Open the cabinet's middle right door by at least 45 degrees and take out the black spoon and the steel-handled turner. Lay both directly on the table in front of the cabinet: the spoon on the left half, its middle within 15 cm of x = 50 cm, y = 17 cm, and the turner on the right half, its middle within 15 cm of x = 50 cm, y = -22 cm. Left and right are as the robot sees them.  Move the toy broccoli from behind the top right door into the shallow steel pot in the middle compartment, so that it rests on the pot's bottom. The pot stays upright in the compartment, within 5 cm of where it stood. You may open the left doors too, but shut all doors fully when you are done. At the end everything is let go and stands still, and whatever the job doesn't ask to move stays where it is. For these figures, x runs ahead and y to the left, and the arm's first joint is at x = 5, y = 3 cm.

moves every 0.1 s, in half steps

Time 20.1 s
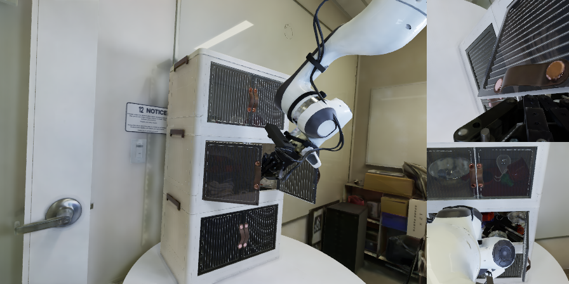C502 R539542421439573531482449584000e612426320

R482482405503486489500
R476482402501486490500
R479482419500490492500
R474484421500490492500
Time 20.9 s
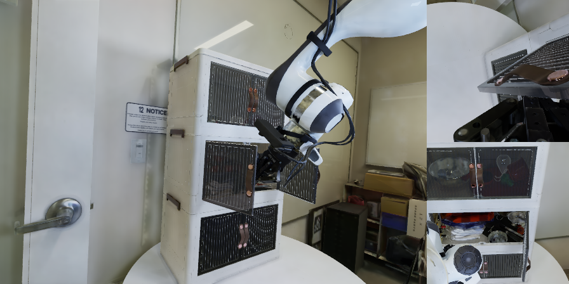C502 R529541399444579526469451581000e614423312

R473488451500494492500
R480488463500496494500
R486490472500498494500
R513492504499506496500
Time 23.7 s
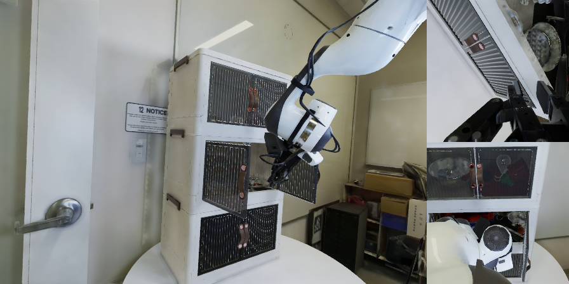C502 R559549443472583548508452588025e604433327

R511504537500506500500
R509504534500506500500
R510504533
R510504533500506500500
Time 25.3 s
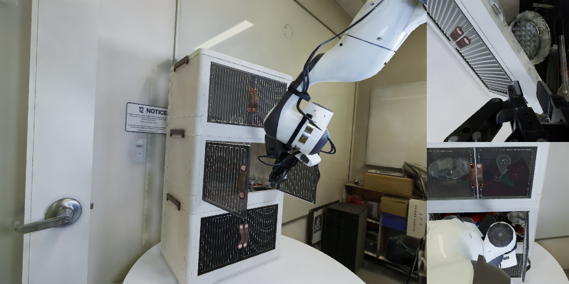C502 R562550450475583550512452587025e602436331

R497500497
hold
hold
hold
R503500520508504492500
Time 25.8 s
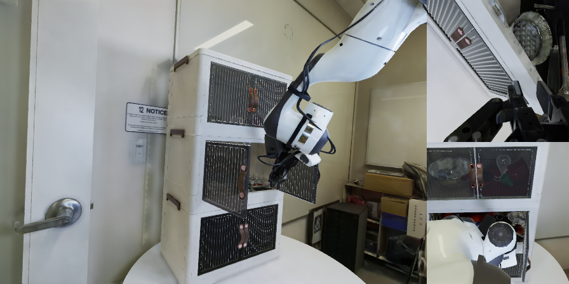C502 R562550450475583549512452587025e601436331

R504502541516508482500
R509508565527512473500
R509514582537514469500
R503520591542514472500
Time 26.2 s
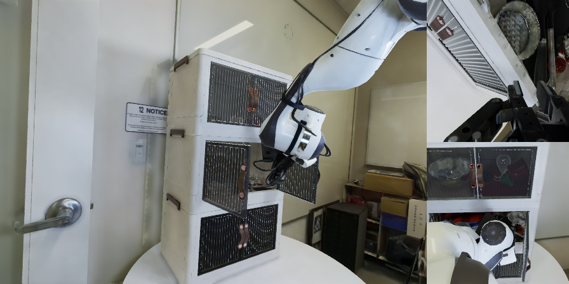C502 R563551457485580558511443582025e594441332

R500522596542510477500
R499520592534508486500
R497516585523506494500
R494510574513504501500
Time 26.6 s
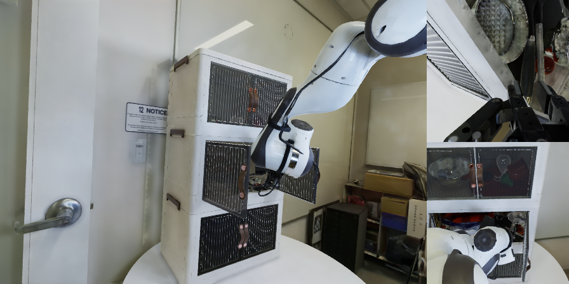C502 R563556468492573568509433574025e587451337

R492502565506504506500
R484504552493506510500
R479512541483508511500
R479518533477510511500
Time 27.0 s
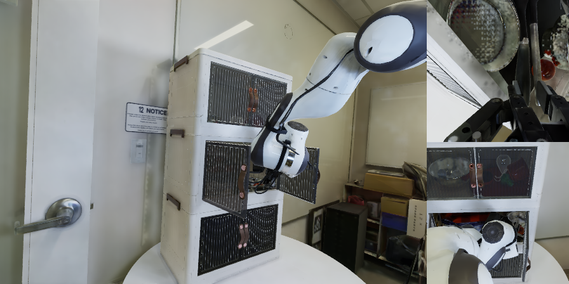C502 R563558475490577563515438577025e586456341

R480520525475512509500
R482522521476510507500
R486522520480508503500
R489522520483506503500
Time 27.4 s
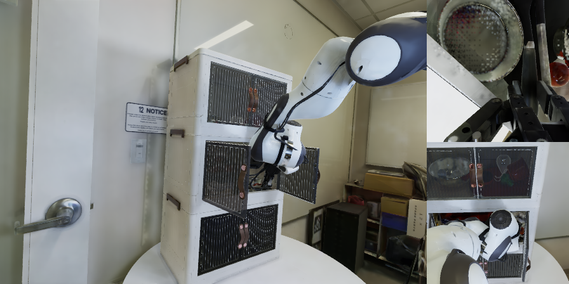C502 R562562476489584553521450584025e584459342

R492522520484506501500
R492512517492504500500
R493502516
R493498513
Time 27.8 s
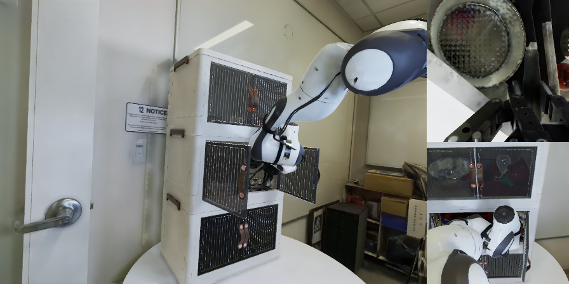C502 R561565478489588547524457587025e583463344

R493496510
R493496507501500499475
R494496506501500499475
R496496504501500499479
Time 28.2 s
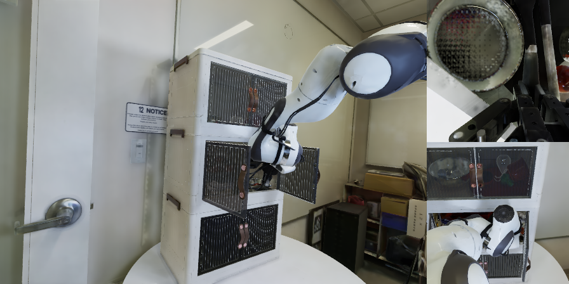C502 R561565479490588547524457587010e583464344

R497496500501500499489
R499496499501500499490
R497496497500500500490
R499496499500500500490
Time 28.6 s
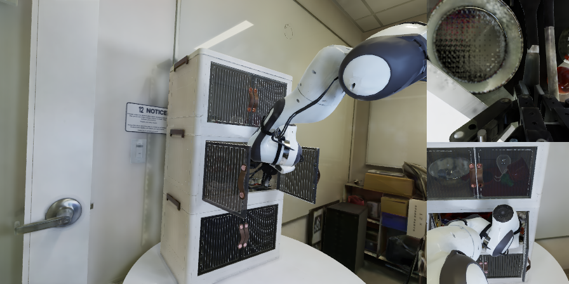C502 R560565479490588547524456587010e582464344

R500496497
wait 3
R496488501510500496490
R492476506521500493490
R489466508531500489490
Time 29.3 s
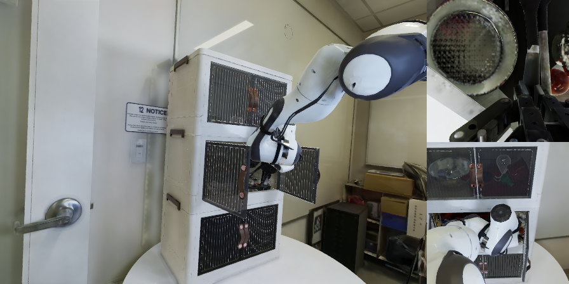C502 R559563480491586551523452585010e581464343

R489466506538500484490
R496470499541500482490
R503474494542500480490
R514478483538500484490
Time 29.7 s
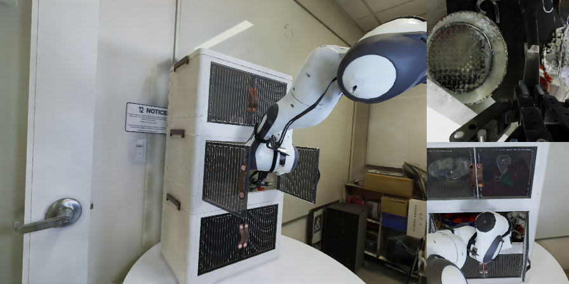C502 R557558480497575566518435574010e576466338

R521480476534502486490
R528482469525504491490
R531482463518504496490
R531484460511506500490
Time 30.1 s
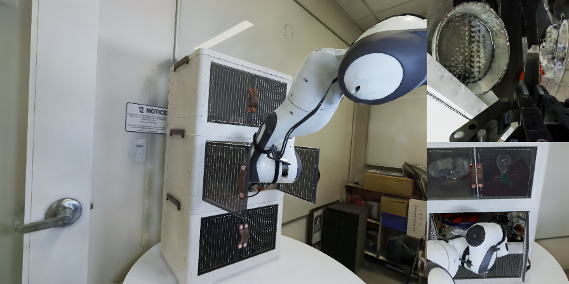C502 R558556477500567574514427566010e573467334

R531484455507508501490
R528482449503508506490
R525480446499508507490
R525482443494508508490
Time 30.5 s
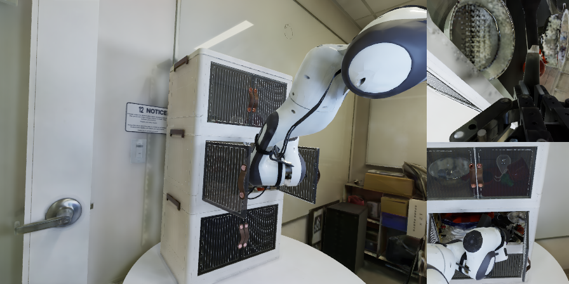C502 R561556472503566575516426565010e572465331

R528482443493508510490
R530484442490510510490
R528488441487510510490e513450462
R527492439484510510490
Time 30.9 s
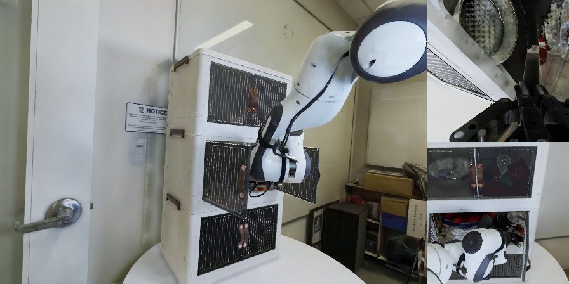C502 R564555467503568573520428566010e573461328

R523494438484510510490
R521494439484510513490
R523492441486508514490
R523488441484508516490
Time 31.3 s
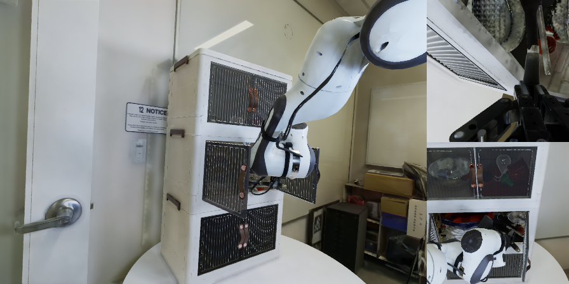C502 R566554461504573568526433570010e573457323

R523484441486506517490
R520480441484504518490
R514482438484502518490
R514482429482496518490
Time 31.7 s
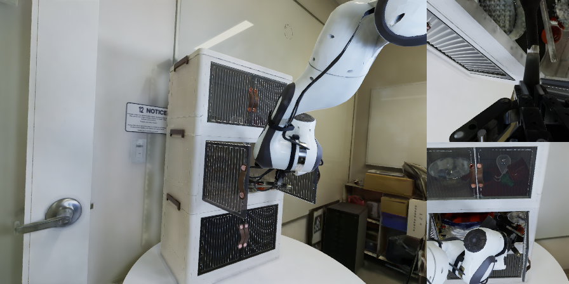C502 R569553456502577564532439572010e577450321

R513482422479490518490
R517484404475478517490
R517486390470468516490
R514486409477472514490
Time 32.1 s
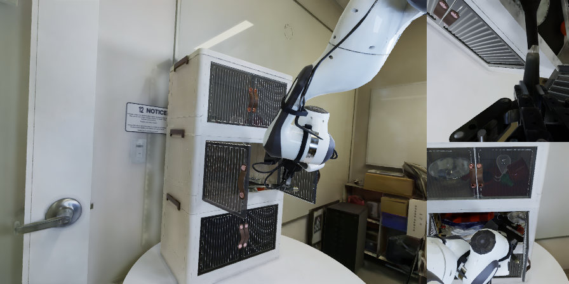C502 R572553445494584554530450581010e588440320

R514484412480468514490
R513488419483466511490
R514492421486466508490
R510488442490474507490
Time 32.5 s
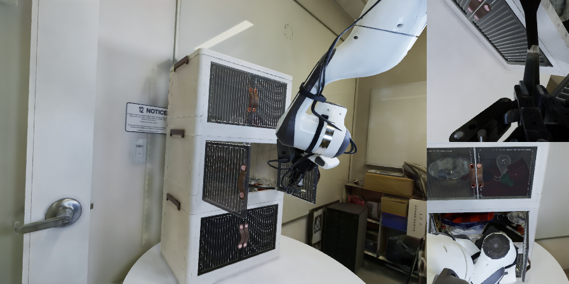C502 R575553435485588545520458589010e600431320

R507488448493476507490
R506490455496478507490
R507494456497480506490
R508494460497482506490
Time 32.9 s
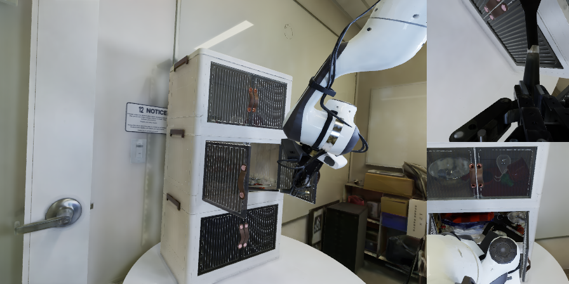C502 R576554430481589541512461591010e606428319

R507492465499484504490
R507490467499484504490
R506490469499486504490
R507492470499486504490
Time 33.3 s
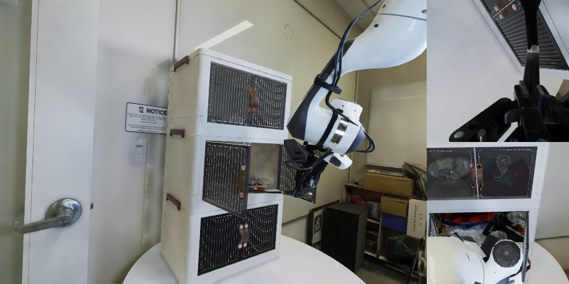C502 R577554427479590538507462592010e609427318

R506490475500488506490
R503490480500492506490
R503488486500494506490
R500488489501496504490
